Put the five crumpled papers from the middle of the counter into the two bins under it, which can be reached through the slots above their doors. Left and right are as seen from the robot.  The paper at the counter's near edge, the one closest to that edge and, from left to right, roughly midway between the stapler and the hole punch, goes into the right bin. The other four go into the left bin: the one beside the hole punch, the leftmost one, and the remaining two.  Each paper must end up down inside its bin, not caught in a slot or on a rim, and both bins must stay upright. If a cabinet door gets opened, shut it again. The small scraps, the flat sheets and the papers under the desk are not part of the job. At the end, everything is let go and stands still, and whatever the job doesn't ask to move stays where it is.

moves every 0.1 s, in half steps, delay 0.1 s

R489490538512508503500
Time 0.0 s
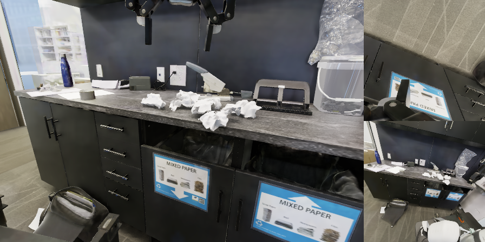C519 R498501325493599512400493502088e437402223

R478478576523516507500
R463466627539528504500
R453458658551536501500
R453460653550536495500
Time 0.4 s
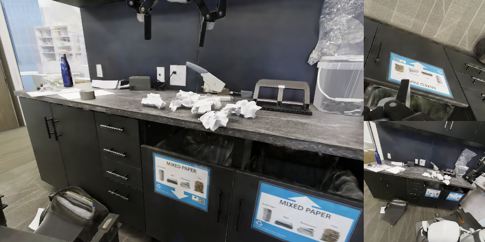C519 R496497336493597525401491509088e438402223

R454464635544534491500
R462472610536530488500
R471476595531528486500
R476480581524524485500
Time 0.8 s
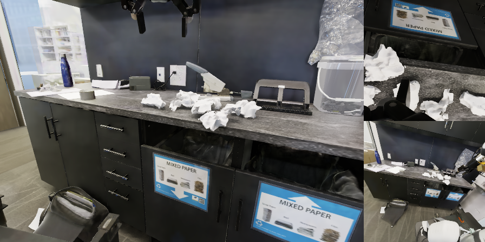C519 R489491357505588546403494522088e438401225

R481482575521522484500
R490486564517522484500
R497488556514520483500
R504496533508514488500
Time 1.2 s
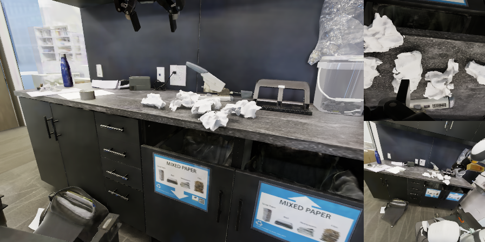C519 R485488368516582555405498531088e435400230

R510502513502508495500
R514502502
R515498500
R513496500
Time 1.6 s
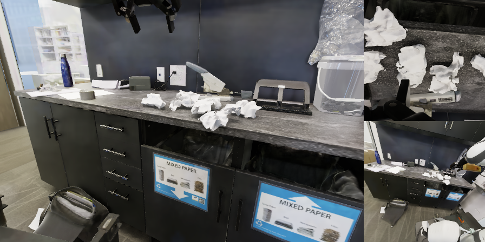C519 R484488370520581556406500535088e432399234

R512496501
R510496502
R506496504
R503498503
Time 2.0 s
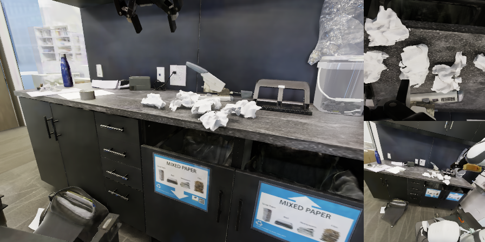C519 R485488370521580555407500535088e432399234

R502498504
hold
hold
hold
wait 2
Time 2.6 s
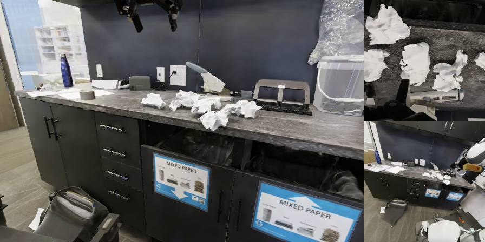C519 R486488370522580556407501536088e432398235

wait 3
R521532512502502499500
R544566524
R572616537502508499500
R591654546500510500500
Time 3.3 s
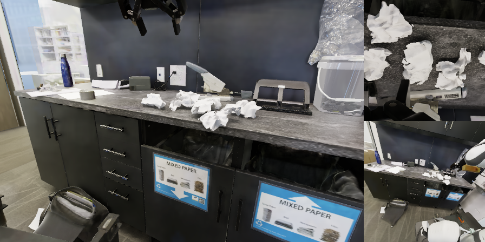C519 R490493373523579557408499539088e436397243

R593664550499512498500
R590660553498514496500
R580640554502516495500
R572624551504518494500
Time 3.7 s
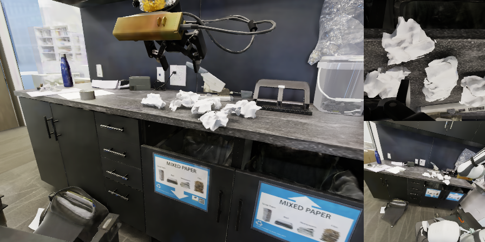C519 R502513377528578556411500545088e446397265

R560610545506522495500
R555600539508524494500
R546584534508528494500
R541574527507530492500
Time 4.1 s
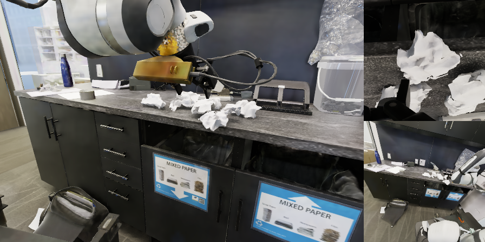C519 R512531382536576554417500555088e453405290

R531556523507528492500
R524542520507526492500
R515520513505516496500
R509500505503508497500
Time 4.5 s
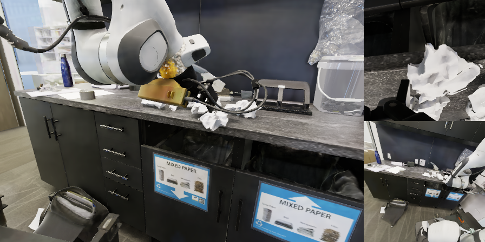C519 R515539384543574552423501564088e453412302

R507488501
R507484497
R503486497
R500488496
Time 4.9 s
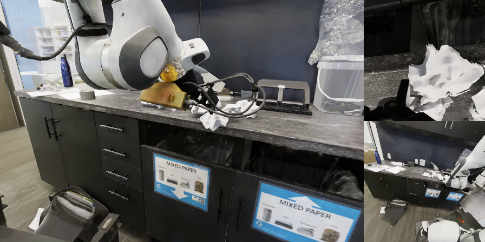C519 R516540385545573552424501565088e452414304

R498488495
R498488495
R498490495
R498490495
R498492495
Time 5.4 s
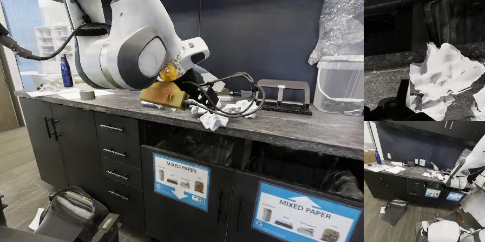C519 R517540385546572552425500566088e452414304

R499494494
R499496494
R498498492
R498500495
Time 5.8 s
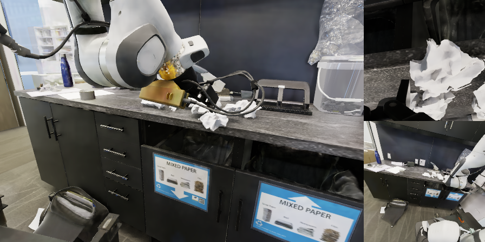C519 R517539385546572552425500566088e451413304

R498502496
hold
hold
hold
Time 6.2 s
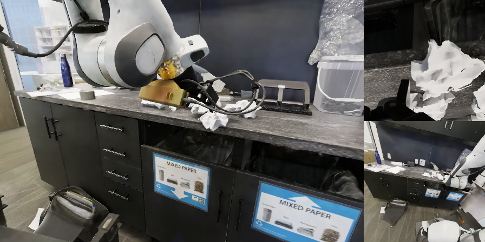C519 R516539385546572552425501566088e452414304

hold
R520532524505498496500
R539560546513498490500
R555584567515496489500
R565606580514496492500
R558600575510498498500
R546582567509500500500
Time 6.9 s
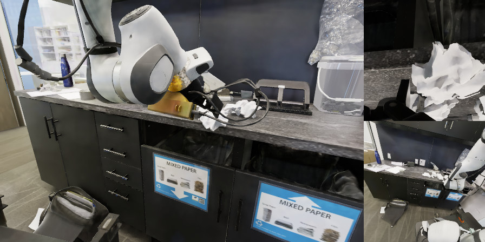C519 R522546390549569554424503565088e456421312

R533558558510500502500
R521542550510500502500
R509526533508500503500
R500516520508500503500
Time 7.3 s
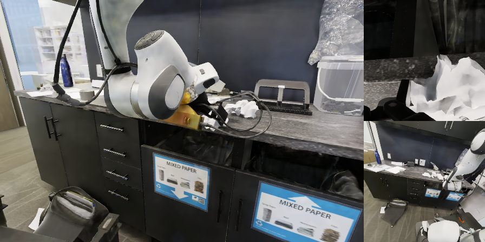C519 R527553395550568554424504565088e459429318

R500512513506500504500
R499512512506500504500
R499512512506500504460
R499510512506500504460
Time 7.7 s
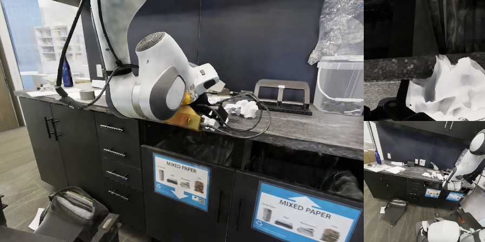C519 R527553396550568554424504565086e459430319

R499510512506500504460
R499510512506500504460
R499512512506500504460
R502510508505500502460
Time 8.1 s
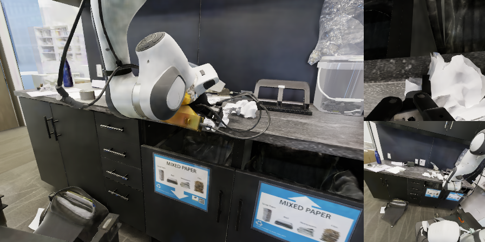C519 R527553396549568555424502565049e459430319

R502510505503500501460
R502510504503500501460
R502494504500500500460
R502480504
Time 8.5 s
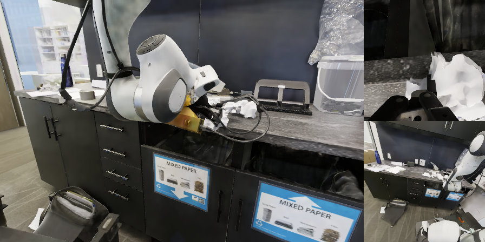C519 R527553397549566557424500565045e460431319

R499460503
R500444500
R498442495
R496442491
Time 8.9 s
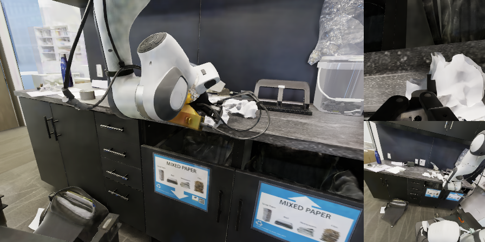C519 R528550399549565558424499565045e460430318

R494456483492500502490
R493470479492498502490
R491480476492498502490
R488486475491498500490
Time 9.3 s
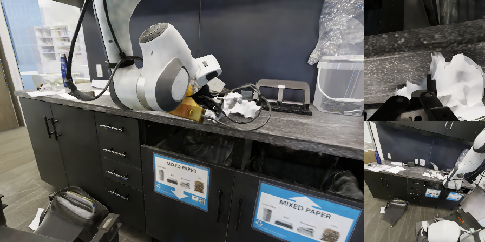C519 R529546401549564559424498565044e460428316

R491486476491498500490
R491484476491498500490
R491484480492498502490
R492484486
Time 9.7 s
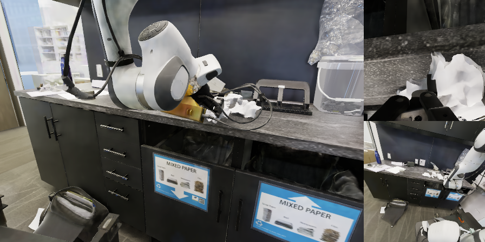C519 R528546399549566557424500565044e460426315

R492488493
R495494498
hold
R502506504
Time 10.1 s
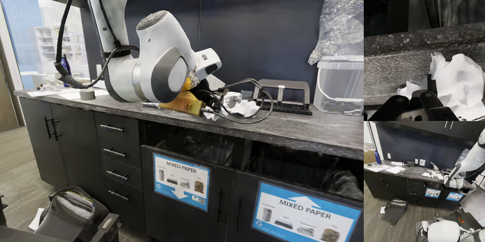C519 R527543397548567556424500564044e458423313

R504506505
R506506504
R506504504
R504504505
R504506505
R504506505
R504504505
R505502506
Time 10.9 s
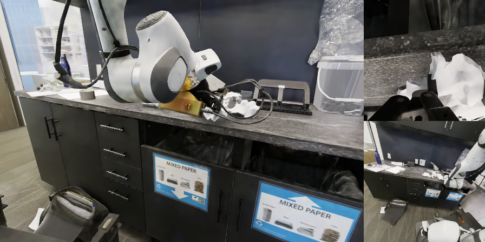C519 R527544397548568556423501564044e458423313

R505500506
R504498505
hold
hold
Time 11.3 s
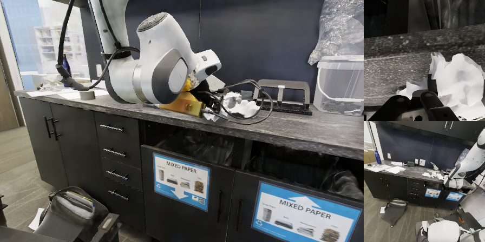C519 R527544397548568556423501564043e458424313

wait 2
R504494450503506501490
R505488401503510501490
R509496333499518507490
R508500281495524513490
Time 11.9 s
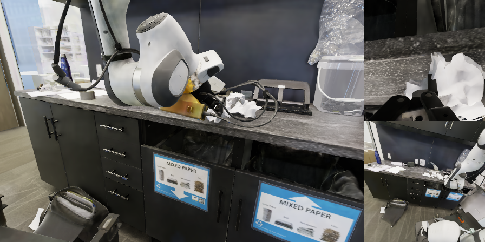C519 R529545391550567555425501566043e460423312

R510518276491526519490
R506536288490526522490
R517576334491524524490
R526610374491524524490
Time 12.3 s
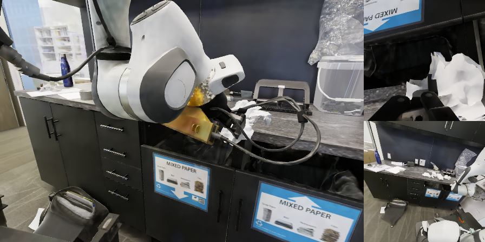C519 R535551360553573543436502577043e466420306

R549644429494520520490
R568672471493516519490
R595672525499510512490
R618664560504506505490
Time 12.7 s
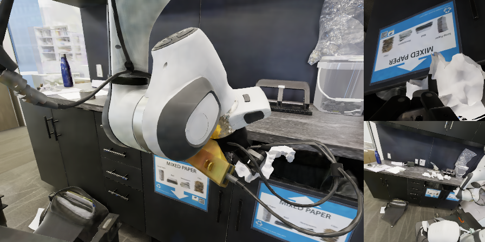C519 R544568346551580533444501583043e476429308

R635628599513496494490
R644598623518490485490
R642566642522482477490
R636546653526478470490
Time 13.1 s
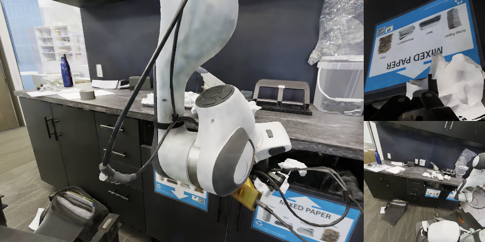C519 R563585357554576536444501583043e488451314

R616536654526476466490
R602530647527474463490
R581530628523476468490
R568528610518480472490
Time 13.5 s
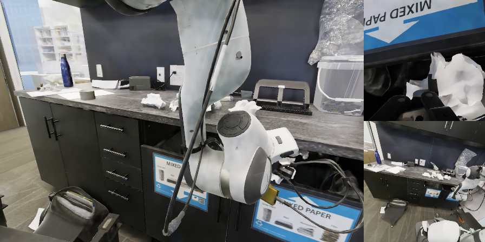C519 R580589377560563549437501577042e492471316

R555522591514484478490
R548514577511486482490
R543512566509488485490
R541512560506490489490
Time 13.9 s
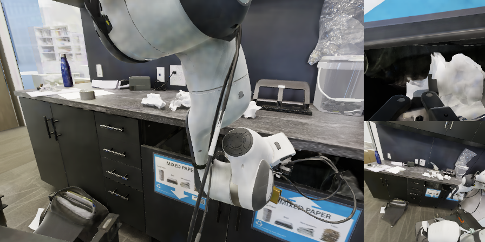C519 R587592389563554557432503573042e493488314

R538512555502492490490
R535512552503494492490
R531512548501494493490
R528512542501496493490
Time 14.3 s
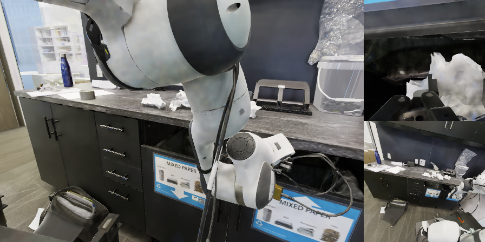C519 R591594396563550559430504571042e493498312

R524510533500496496490
R523508527
R518504516
R514502507
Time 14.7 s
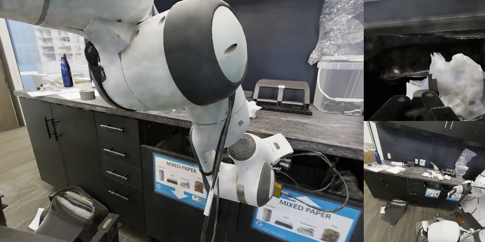C519 R593595401563549560429505570042e492505310

R510500502
R509502500
R509500500
R509500500
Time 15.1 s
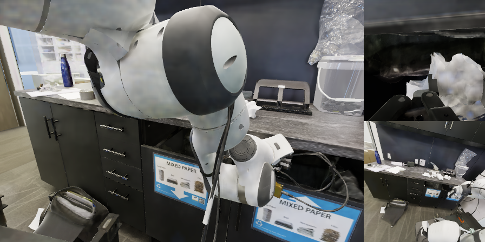C519 R593595401563548561429505570042e492507309

R509500500497500499527
R506502499497500499527
R503502501498500501528
R501502502500500500518
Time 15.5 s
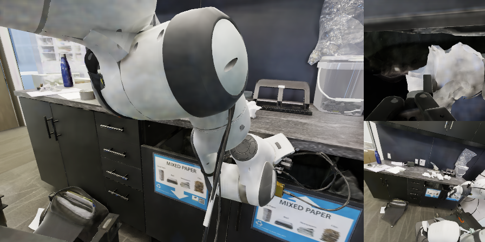C519 R594595401563548560429506570056e492507308

R498500501500500500508
hold
hold
hold
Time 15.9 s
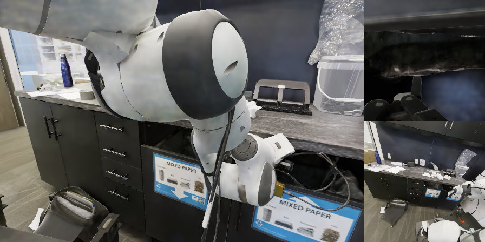C519 R594595402563549560429506570069e492508308

hold
hold
hold
R487500486499500503500
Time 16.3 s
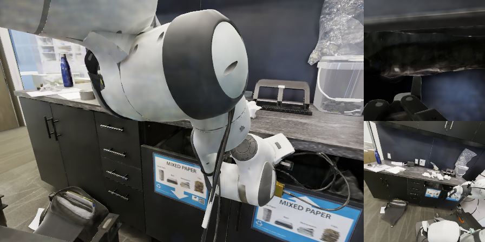C519 R594596401563549560429506570069e493507308

R477500473
R463494453498502505500
R452488438497502508500
R442480432492504510500
R435476431491504513500
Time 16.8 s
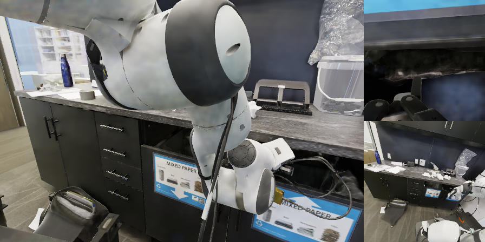C519 R591597396563549560429505571069e493503310

R423470428488504517500
R413466421485506520500
R396456416482506524500
R380448412479504527500
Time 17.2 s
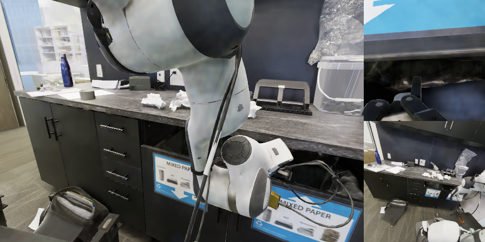C519 R584596387562555556431504572069e493489314

R353424418476500529520
R328404422475498531520
R309376447476492529516
R294358467478486528506
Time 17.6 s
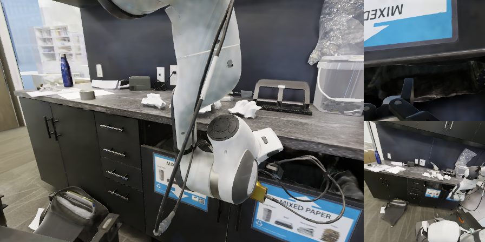C519 R568589381555566552430503571086e490467317

R303352493481480522500e412278466
R318350511485478516500
R344356525491474509500
R366364533497474503500
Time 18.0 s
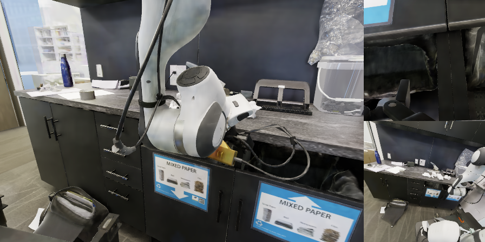C519 R542570387544572553422501563089e479442316

R390380539501474502500
R408392544504474498500
R427404547505474498500
R437412549505476498500
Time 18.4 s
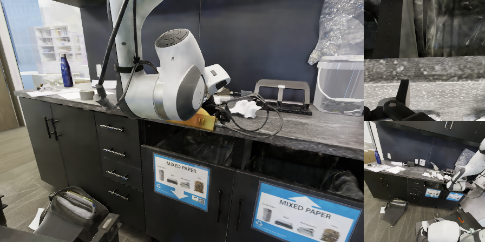C519 R525551400535569563413500549089e471428311

R445422547505478498500
R452428548504480498500
R462436546504482498500
R470440545502484499500
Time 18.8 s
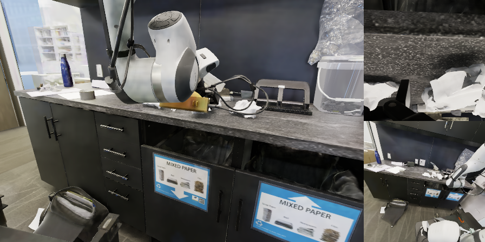C519 R517541409530566569408501539089e469424309

R488462521500492500500
R500482500
R505494487
R503500483
